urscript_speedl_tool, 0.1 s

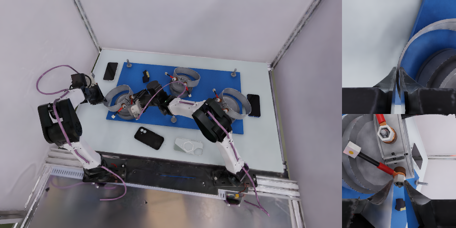R -198 821 534, -89 40 22, -27 -85 45, 17. L -384 881 558, 14 81 57, 93 -30 21, 5. Camera 937, -1 88 47, 100 1 0

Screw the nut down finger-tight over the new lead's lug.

speedl(in_tool([0.004, 0.002, -0.004, 0.00, 0.00, 1.08]), a=5) # right
rq_move(254) # right
speedl(in_tool([-0.001, 0.003, 0.000, -0.02, 0.00, 0.03]), a=5) # left
rq_move(255) # left
